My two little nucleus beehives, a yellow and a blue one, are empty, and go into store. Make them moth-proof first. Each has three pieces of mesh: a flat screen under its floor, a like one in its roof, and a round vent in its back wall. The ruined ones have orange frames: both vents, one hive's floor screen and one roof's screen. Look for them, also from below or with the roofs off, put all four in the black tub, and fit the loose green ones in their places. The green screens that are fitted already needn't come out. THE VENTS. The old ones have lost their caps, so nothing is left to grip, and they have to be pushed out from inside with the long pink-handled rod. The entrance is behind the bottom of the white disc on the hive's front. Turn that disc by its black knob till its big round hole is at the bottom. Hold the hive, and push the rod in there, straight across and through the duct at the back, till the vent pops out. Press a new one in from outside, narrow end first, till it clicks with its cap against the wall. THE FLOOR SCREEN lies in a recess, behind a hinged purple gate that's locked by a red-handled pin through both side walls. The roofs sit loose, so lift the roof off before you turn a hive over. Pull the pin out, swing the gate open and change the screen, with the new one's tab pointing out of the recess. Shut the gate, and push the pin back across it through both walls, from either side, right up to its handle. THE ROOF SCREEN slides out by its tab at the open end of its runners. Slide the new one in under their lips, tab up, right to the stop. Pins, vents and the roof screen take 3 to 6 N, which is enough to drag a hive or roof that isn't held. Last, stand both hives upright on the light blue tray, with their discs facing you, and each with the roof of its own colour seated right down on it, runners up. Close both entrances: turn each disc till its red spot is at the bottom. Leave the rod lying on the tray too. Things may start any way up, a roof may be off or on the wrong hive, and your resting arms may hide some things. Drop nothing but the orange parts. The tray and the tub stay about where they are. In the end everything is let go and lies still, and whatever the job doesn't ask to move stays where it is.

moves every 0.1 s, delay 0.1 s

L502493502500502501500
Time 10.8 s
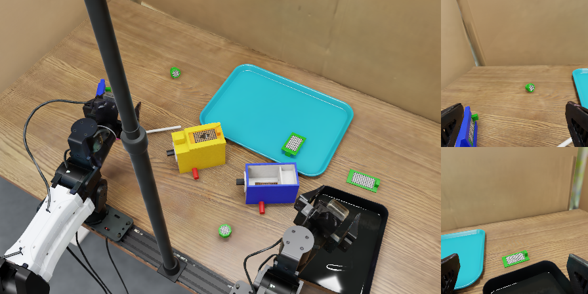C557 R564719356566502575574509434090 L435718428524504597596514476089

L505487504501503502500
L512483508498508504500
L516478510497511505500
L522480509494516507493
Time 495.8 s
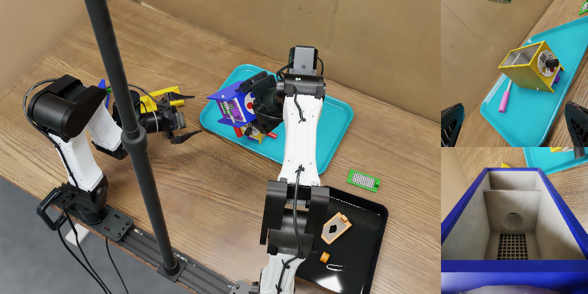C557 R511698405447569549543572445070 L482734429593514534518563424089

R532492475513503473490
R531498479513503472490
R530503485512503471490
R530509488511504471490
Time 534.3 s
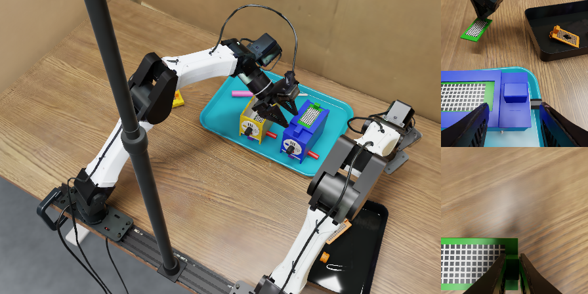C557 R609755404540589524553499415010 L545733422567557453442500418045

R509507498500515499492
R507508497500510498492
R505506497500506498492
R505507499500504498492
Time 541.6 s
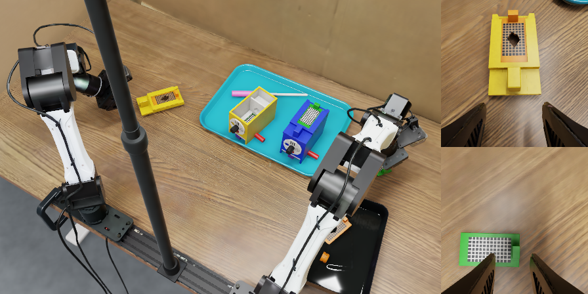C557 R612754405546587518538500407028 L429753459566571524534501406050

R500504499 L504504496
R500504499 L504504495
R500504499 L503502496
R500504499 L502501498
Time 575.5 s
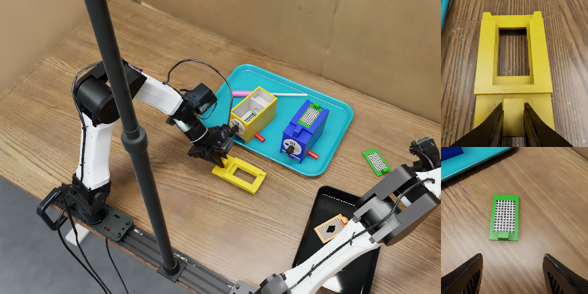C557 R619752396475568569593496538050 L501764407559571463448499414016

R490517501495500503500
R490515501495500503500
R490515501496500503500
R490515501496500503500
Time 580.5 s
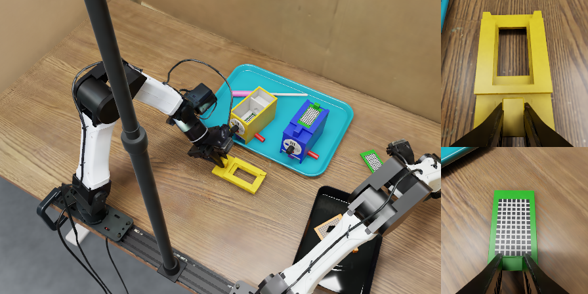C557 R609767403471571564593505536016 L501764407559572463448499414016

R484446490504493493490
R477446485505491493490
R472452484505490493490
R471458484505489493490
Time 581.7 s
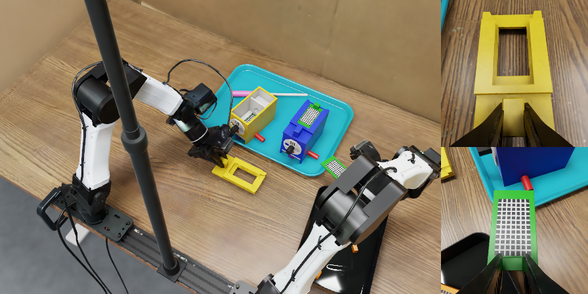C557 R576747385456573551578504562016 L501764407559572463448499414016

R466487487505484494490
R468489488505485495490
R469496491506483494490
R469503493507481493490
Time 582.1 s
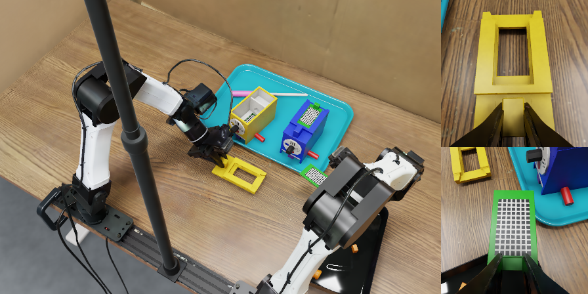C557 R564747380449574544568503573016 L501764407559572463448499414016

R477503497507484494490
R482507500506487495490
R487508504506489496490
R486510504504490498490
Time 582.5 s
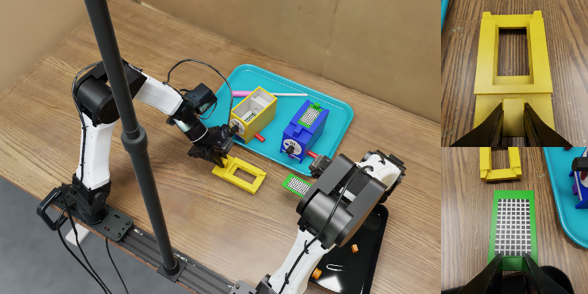C557 R555752378444574538557502582016 L501764407559572463448499414016

R489511504503492499490
R494508503502495500490
R495507504501497500490
R496506506
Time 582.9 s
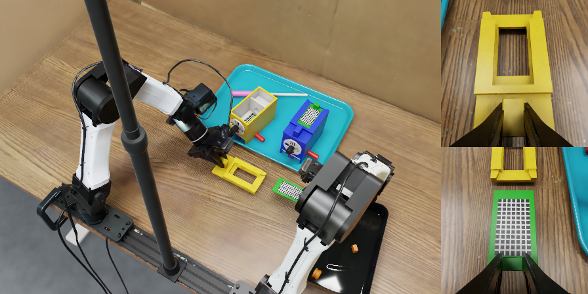C557 R550755378442574534551501586016 L501764407559572463448499414016

R495506507
R495506505500500502490
R496505505
R498503505
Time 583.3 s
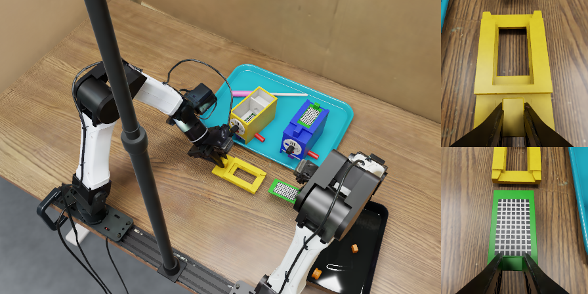C557 R548758379441574533549500587016 L501764407559572463448499414016

R497501506
R497501508
R498500507
R500499506
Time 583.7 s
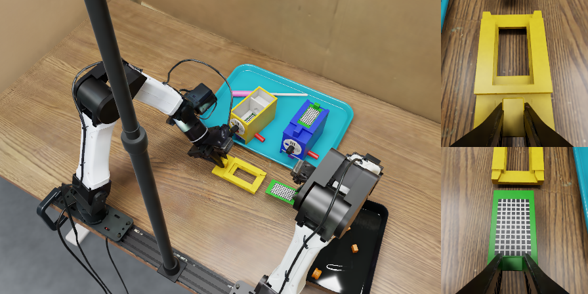C557 R546759380441574532548501587016 L501764407559572463448499414016

R501498505
R501498505
R501498504
R502498504
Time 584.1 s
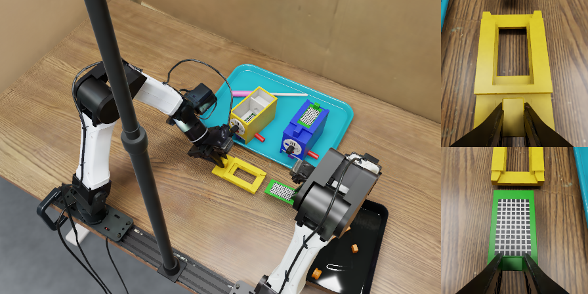C557 R546760380441574532549501587016 L501764407559572463448499414016

R502497504
R502497504
R502497504
R503497504
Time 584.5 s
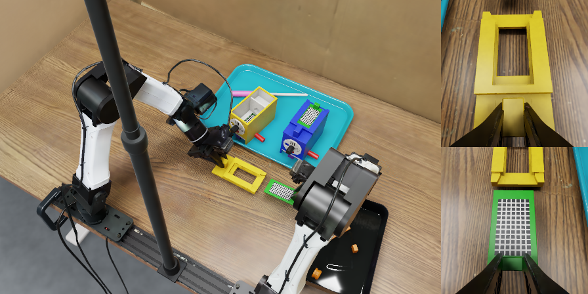C557 R546760380440573532549501587016 L501764407559572463448499414016

R503498503
R503498503
R503498503
R503498503
R503499502
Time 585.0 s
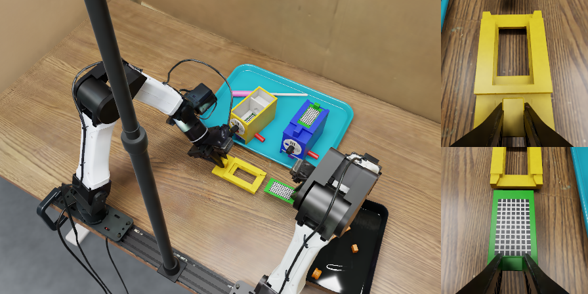C557 R546759380440573533549501587016 L501764407559572463448499414016

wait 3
R500501500499499498490
R500502500498499497490
R500503500498500498490
R498504501
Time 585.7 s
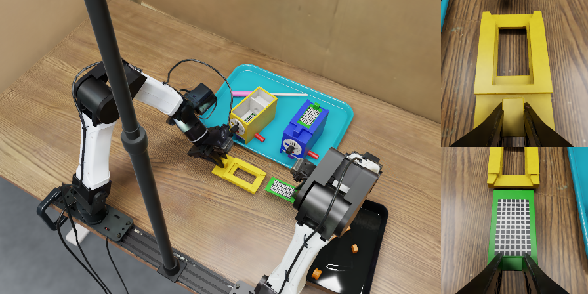C557 R546759381441573533549500587016 L501764407559572463448499414016

R496504501
R494505500
R495505499
R495504497
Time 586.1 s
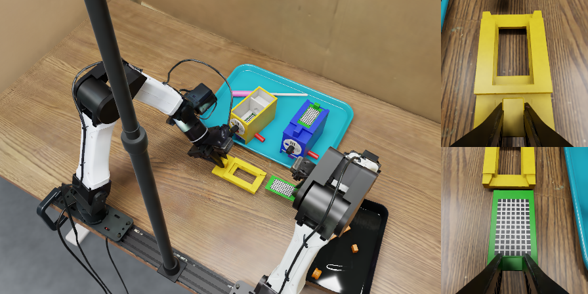C557 R546759382442574534550499587016 L501764407559572463448499414016

R496504496
R496504496
R496504496
R496504496
R496504496
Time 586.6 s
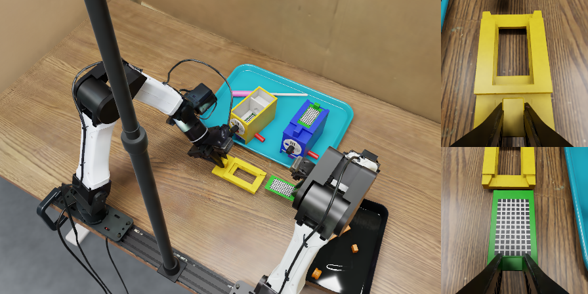C557 R546759382442574534550500587016 L501764407559572463448499414016

R497503496
R498503497
R498502497
R498502497
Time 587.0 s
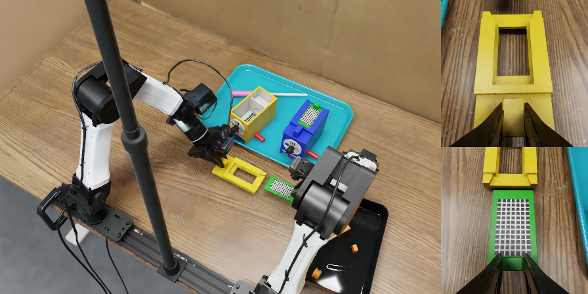C557 R546760382442575533549500587016 L501764407559572463448499414016

R498502497
R499501499
hold
hold
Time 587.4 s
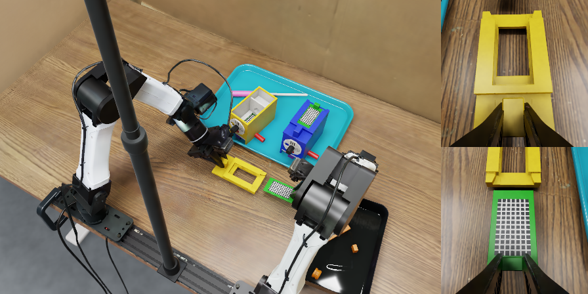C557 R545760381442575532549501587016 L501764407559572463448499414016

hold
R497501502
R495502503
R492504503
R492504502
R494502501
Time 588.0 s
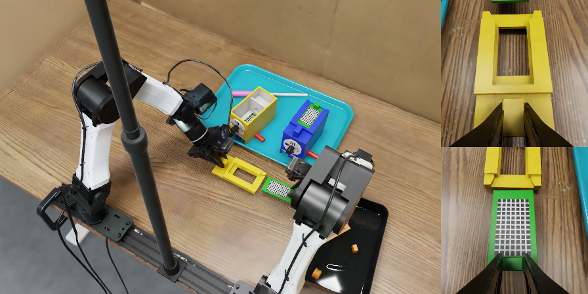C557 R544761383442575532549500587016 L501764407559572463448499414016

R497500500
hold
hold
hold
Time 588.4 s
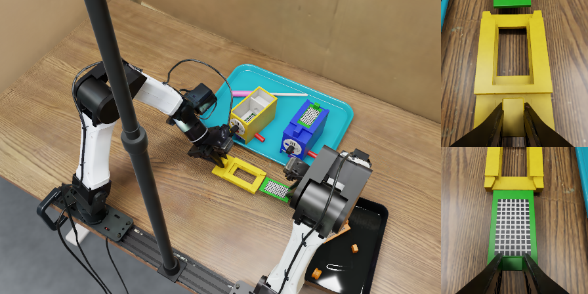C557 R543762383442575532549501587016 L501764407559572463448499414016

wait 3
R498500502
R496501503
R494501503
R493501503
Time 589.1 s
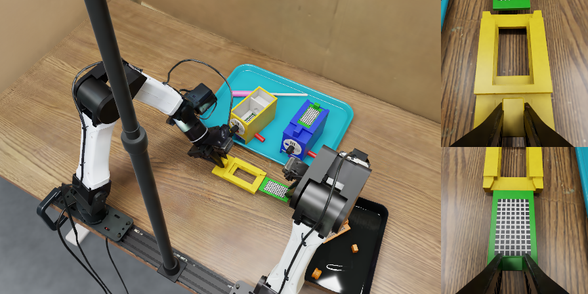C557 R542762383442575532549501587016 L501764407559572463448499414016

R493501503
R494501503
R493502503
R493503502
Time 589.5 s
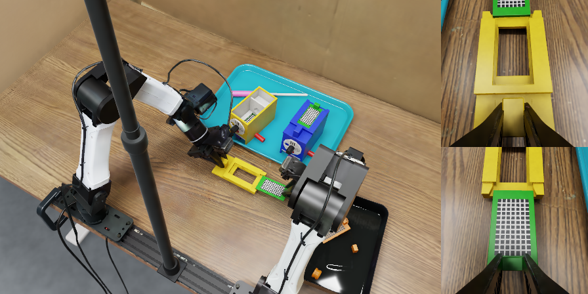C557 R540763385442574533549500587016 L501764407559572463448499414016

R495502501
R497502501
R497502501
R497502501
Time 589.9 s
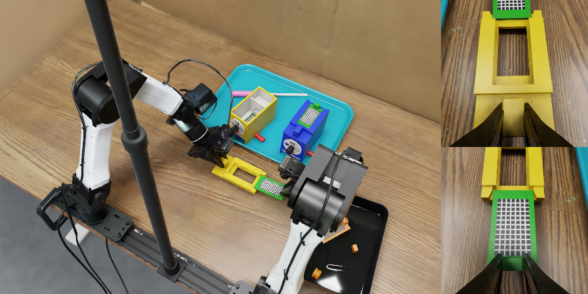C557 R539763385441574533550501587016 L501764407559572463449499414016

R497502501
R497502501
R498502501
R498502501
R498502501
hold
R501502499
R501502499
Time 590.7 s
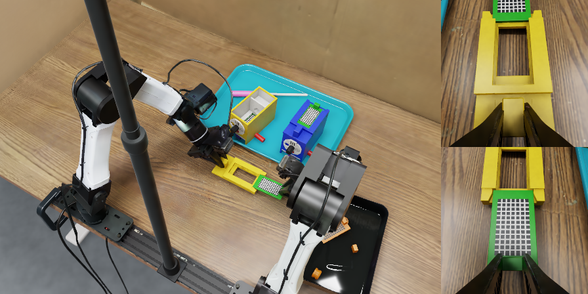C557 R539763385441574533550501587016 L501764407559572463449499414016

R501502499
R501501499
R501501499
R501501499
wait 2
R498501501500500500507
R495501502
R493501503
R492501503501500501500
R492500503
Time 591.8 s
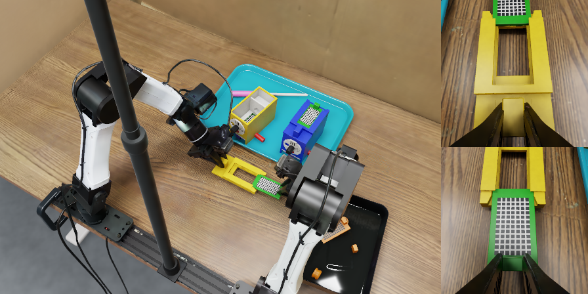C557 R537764386442574533549500587016 L501764407559572463449499414016

R493499502500500503500
R492498503500499504500
R492498504500499504500
R491498505501499504500
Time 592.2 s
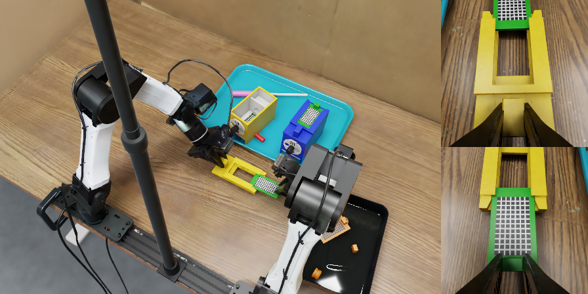C557 R536764387441574532549501587016 L501764407559572463449499414016

R489499506501499504500
R488499507501500504500
R490500506500501504500
R490501505499501504500
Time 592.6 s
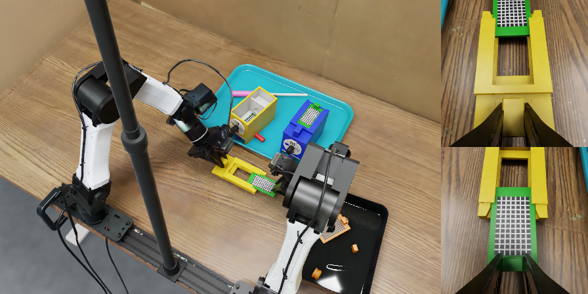C557 R534764388441574532548500588016 L501764407559572463449499414016

R491501504499501504500
R490501504499500503500
R489501503499500503500
R489501503
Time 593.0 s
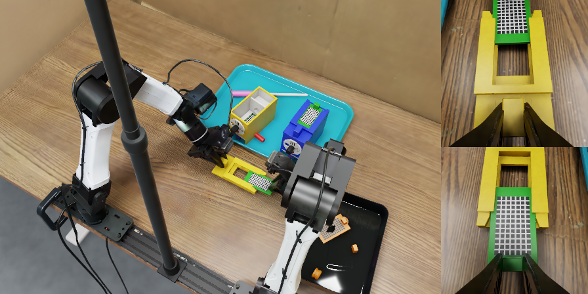C557 R532764389441574532548501588016 L501764407559572463449499414016

R489501503
R488500503
R486497501500499501500
R484493499
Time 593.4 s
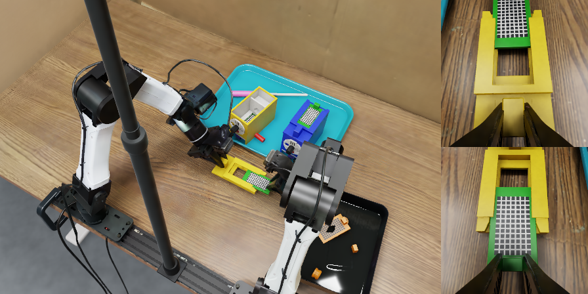C557 R530764390441574531548501588016 L500764407559572463449499414016

R484488495500498500500
R484488495500499501500
R485489498500500501500
R483491502501500503500
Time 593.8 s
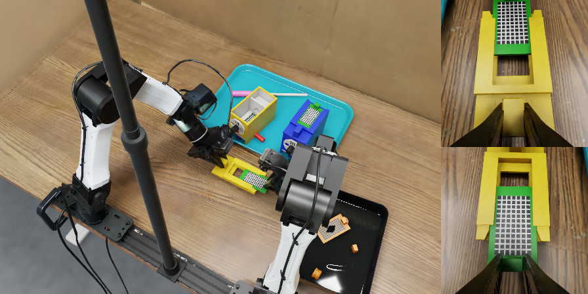C557 R529764390445578531549500587016 L500764407559572463448499414016

R481491504501499505500
R479491504501499506500
R481492504501499506500
R482492504501500506500
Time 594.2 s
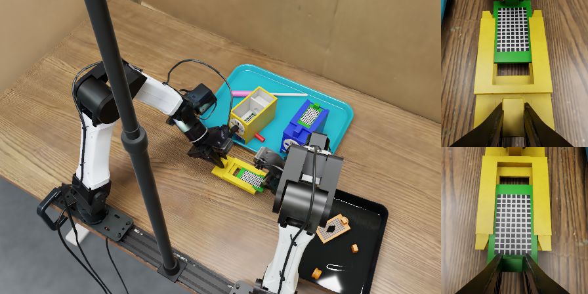C557 R526764391447579530550500587016 L500764407559572463448499415016

R483493504500500505500
R484494503500500505500
R484495503499499505500
R485495503499499505500
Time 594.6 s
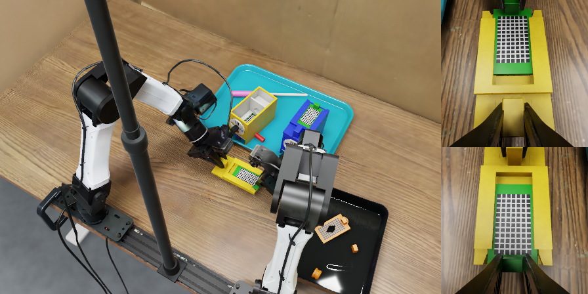C557 R524764393448580530550500586016 L500764407559572463448499415016

R483494504500498505500
R480492506501498505500
R479489506501497505500
R479488506501497505500
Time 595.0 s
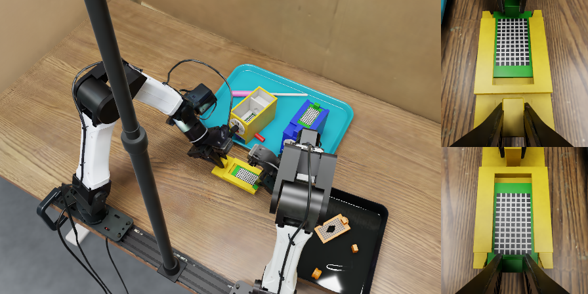C557 R523764393449581530551500586016 L500764407559572463448499415016

R481486507501497505500
R482485509501497505500
R481485510501497506500
R480484512502497507500
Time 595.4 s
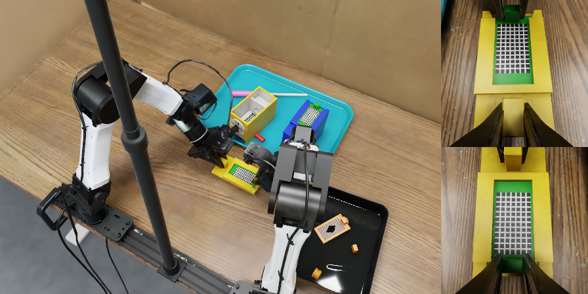C557 R522764394452583528551500586016 L500764407559572463448499415016

R478485512503497508500
R475484513504496509500
R473482514504496509500
R472480515504495510500
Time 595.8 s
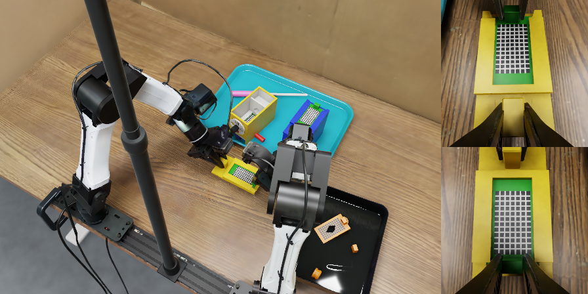C557 R522764394454585527551501586016 L500764407559572463448499415016

R471475515504493511500
R469470515505492512500
R468471516506492513500
R469471515507493514500
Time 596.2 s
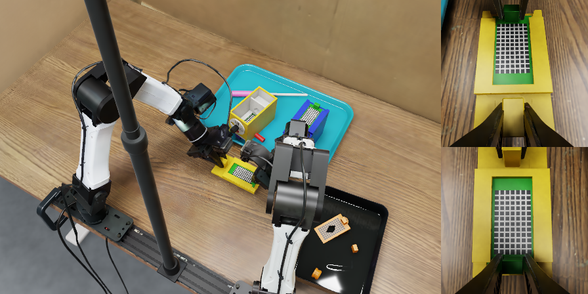C557 R522764395457587524551501586016 L500764407559572463449499414016

R469471515507493515500
R469471514507493516500
R469471515508493516500
R469471515508493517500
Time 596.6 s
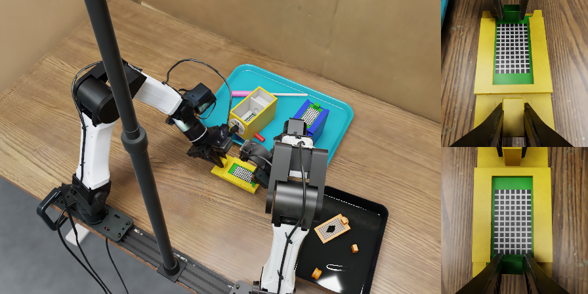C557 R521764395458588524550501586016 L500764407559571463449498414016

R469471514508493517500
R469471514508493517500
R469471514508493517500
R477476512506496515490
R486480510505498513490
R488483510504498511490
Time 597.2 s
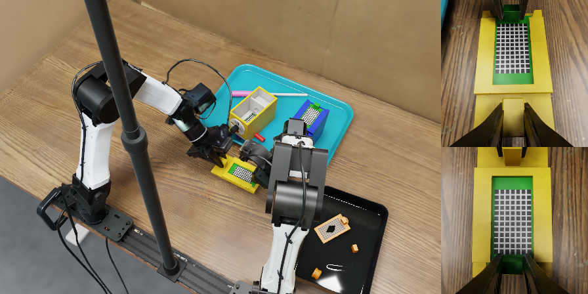C557 R521764395458588524550501586016 L500764407559572463449498414016

R491486509503499509490
R494488510503499507490
R497491509503500505490
R497491509503500505490
R496491508502500505490
R496491508502500505490
R496491508502500505490
R496491508502500505517
R496491508502500505517
R496491508502500505512
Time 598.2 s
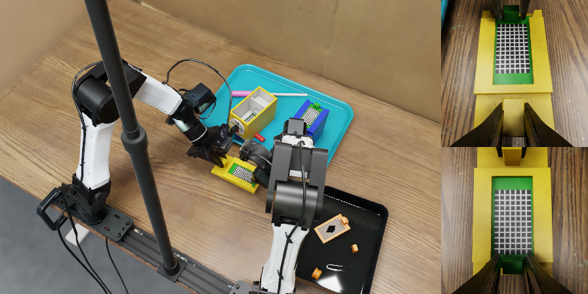C557 R521764395458588523550501586025 L500764407559571463449498414016

R498493506502500504500
R499496503
hold
R503488507503500499500
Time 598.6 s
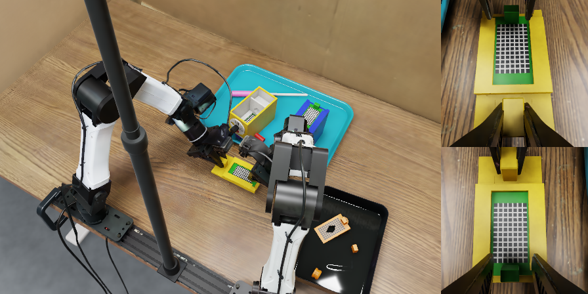C557 R520762397454585525550502587031 L500764407560571463450497414016

R505476514506500498500
R506472511507499498500
R507472504507497498500
R507476496504497498500
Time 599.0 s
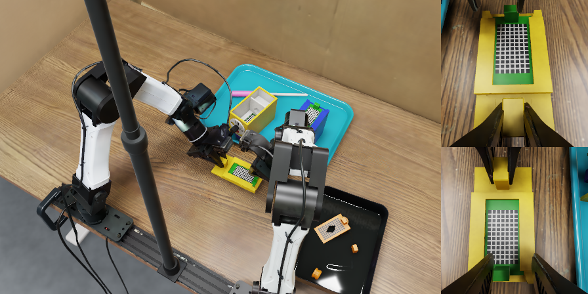C557 R520758399454585525550501587031 L500764407560571463450497414016

R509479497504498498500
R508482498504499498500
R508485497503500499500
R507485498503500499500
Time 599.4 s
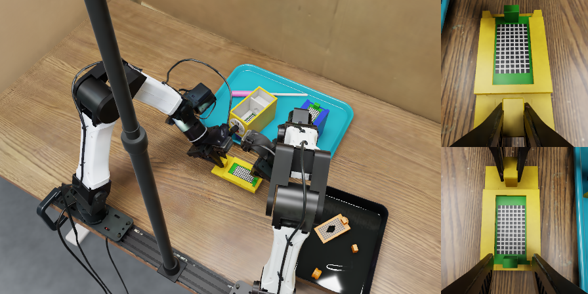C557 R521755396453585522549504587031 L500764407560571463450497414016

R508486499504501498500
R509486500504501498500
R508487500504501498500
R507489500504500498500
